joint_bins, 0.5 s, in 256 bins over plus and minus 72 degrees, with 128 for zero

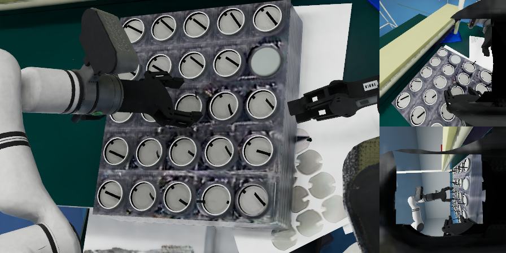R joints 40 111 -151 -41 3 -62 127, 302 118 136, 8 100 0, 0 0 -100, 30. L joints -38 -79 84 53 104 96 -101, 393 289 117, 10 -43 -90, -97 -24 1, 61. Camera 3 16 902, 38 30 -87, -21 -89 -40

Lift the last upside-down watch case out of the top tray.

128 128 128 128 128 128 128 128 113 116 135 142 133 126 103 255
